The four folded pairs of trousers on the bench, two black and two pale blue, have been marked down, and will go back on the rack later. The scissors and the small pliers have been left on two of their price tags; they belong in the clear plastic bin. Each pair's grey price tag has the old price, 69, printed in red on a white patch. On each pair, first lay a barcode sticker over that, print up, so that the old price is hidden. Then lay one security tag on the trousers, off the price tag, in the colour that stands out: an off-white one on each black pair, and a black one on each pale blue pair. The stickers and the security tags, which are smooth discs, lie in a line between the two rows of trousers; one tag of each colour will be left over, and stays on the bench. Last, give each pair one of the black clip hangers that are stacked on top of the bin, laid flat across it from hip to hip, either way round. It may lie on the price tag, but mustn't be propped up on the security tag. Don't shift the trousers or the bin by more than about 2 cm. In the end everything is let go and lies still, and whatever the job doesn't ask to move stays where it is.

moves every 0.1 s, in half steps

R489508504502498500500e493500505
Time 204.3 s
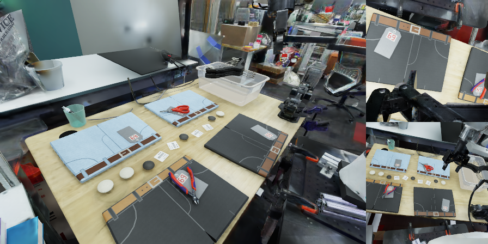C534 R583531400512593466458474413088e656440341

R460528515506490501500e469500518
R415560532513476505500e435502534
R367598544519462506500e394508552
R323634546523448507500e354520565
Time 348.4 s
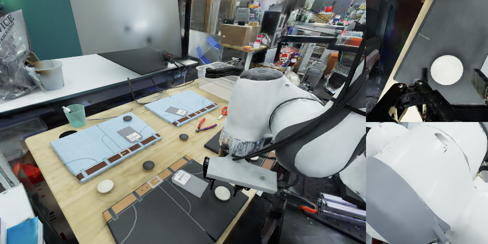C534 R542611332501600501404501527061e609454321

R475420537
R467440554
R460460569
R456482578
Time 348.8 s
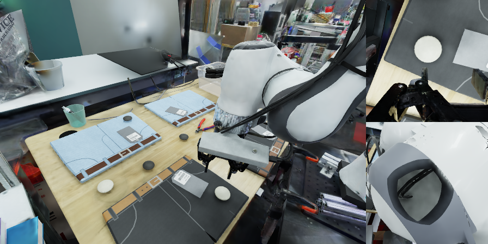C534 R537602339500600499404500530061e613451326

R454496586
R453506592
R452512596
R454516596
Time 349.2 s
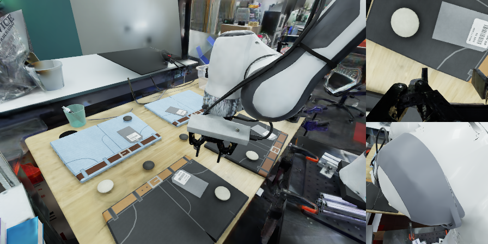C534 R531599352500600500405500530061e610452329

R454516594
R457518593
R457518593
R458518593
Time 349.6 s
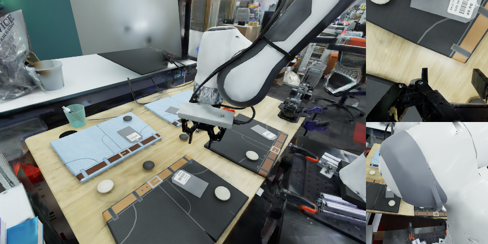C534 R526599367500600500404500529061e606455332

R459518591
R467518562
R471520557
R472520549
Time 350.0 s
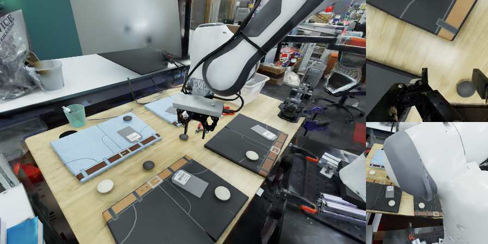C534 R522599377501600501404500529061e602457335

R474520550
R479520538
R480520532
R482520527
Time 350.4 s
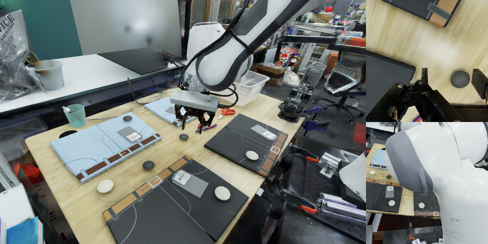C534 R520599384501600501404500529061e599459337

R482520525
R483520523
R483520521
R485520519
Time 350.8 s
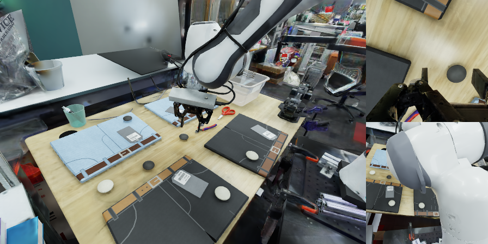C534 R519599388501600501404501529061e598461338

R486520517
R486520517
R487520511
R488520506
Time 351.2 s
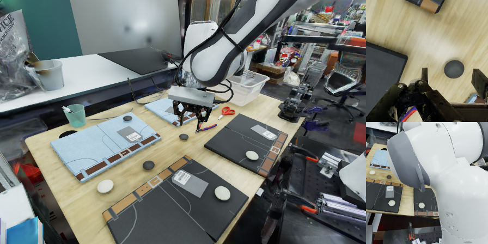C534 R519599390501600502404501529061e597461339

R489520502
R490520498
R492516500
R495512503
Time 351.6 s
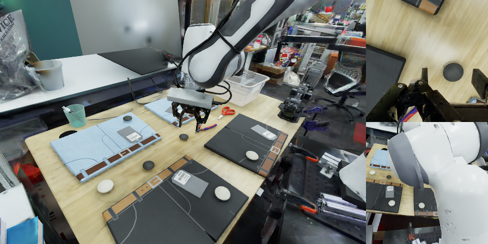C534 R518601390501600500404501529061e596463340

R495506503
R498500502
hold
R500496498
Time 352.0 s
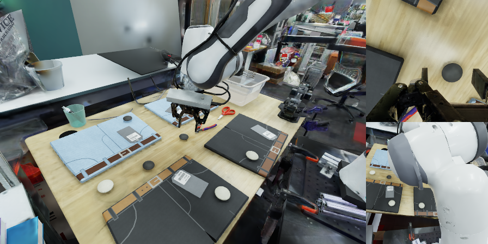C534 R517602391501600500404501528061e595464340

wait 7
R496516516
R492536535
R488554544
R485566550
R484568545
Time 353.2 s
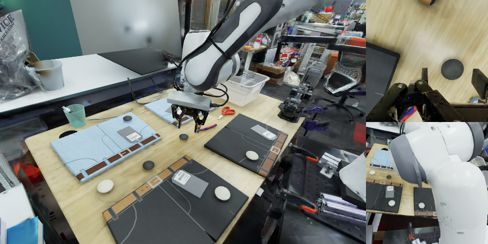C534 R517605394500600499404501529061e593466342

R482554533
R483548523
R482542514
R485538513
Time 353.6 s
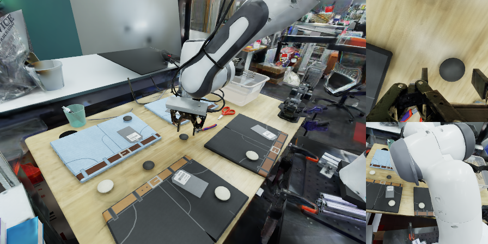C534 R516612397501600499404501529061e589471344

R489536514
R491534514
R491534514
R491534514
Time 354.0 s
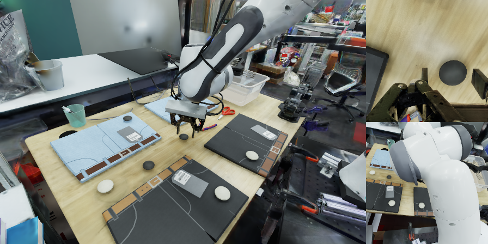C534 R516616397501600499404501529061e587473344

R489530512
R491524512
R491520512
R492516510
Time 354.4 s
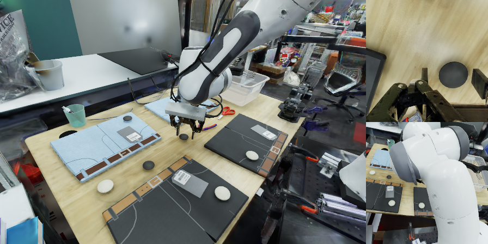C534 R516617398501600499404501529061e586474345

R492514510
R492512510
R492514510
R494512509
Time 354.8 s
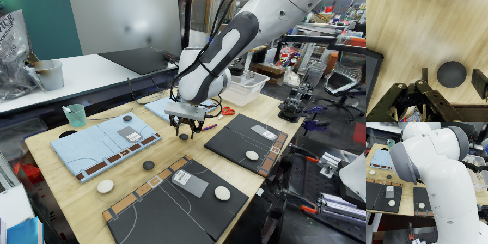C534 R515618398501600500404501529061e586475345

R497510505
R497506503
hold
hold
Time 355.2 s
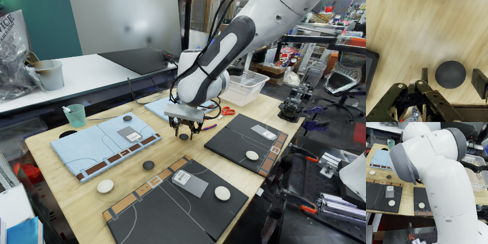C534 R515619399501600500404501528061e585476345

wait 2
R502498498
R502498498
R502498498
R502498498
R502498498
R502498498
R502498498498500500460
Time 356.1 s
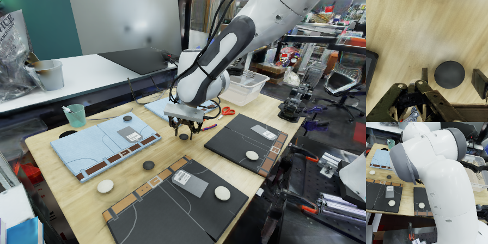C534 R515619399501600500404500528060e585476345

R502498498498500500460
R502498498498500500460
R503498497498500500460
R501498496498500500462
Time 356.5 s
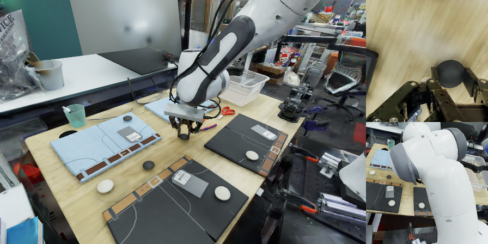C534 R515619399500600500404500528039e585476346

R501498496498500500462
R501498496500500500462
R501498496
R503498497
R502498498
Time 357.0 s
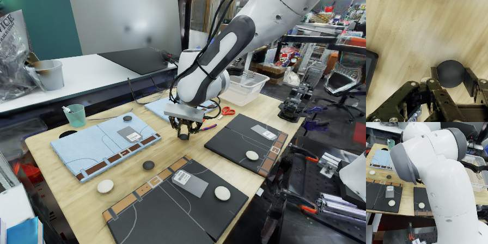C534 R514619399500600500404500528039e585476346

R502498498
R504470501
R505444505
R512424521
R522414538
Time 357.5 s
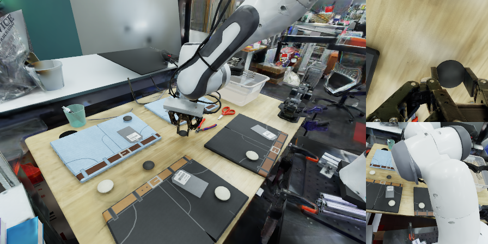C534 R513613400499600499404499529039e587473346

R536428559
R543448573503498495490
R547472582503496495490
R547488591503496495490
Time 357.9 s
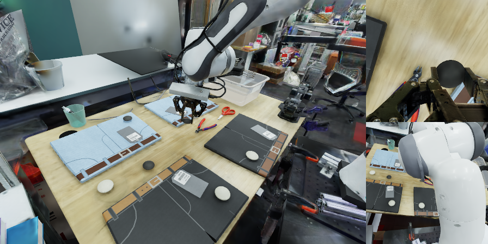C534 R517605408498600498404499529039e591469348

R547496593503496495490
R542496594503498495490
R536494594503498495490
R531494597503498495490
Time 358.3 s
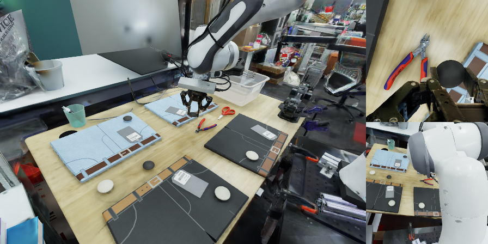C534 R525604422498600498404499530039e593468355

R531496599503496495490
R530500601505496495490
R530506603506496493490
R528508603506498493490
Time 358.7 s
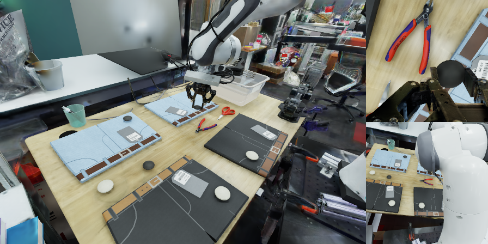C534 R530602435497600498404498529039e594469361

R528510605504498493490
R528510605504498493490
R527510607504496493490
R527510607506496493490
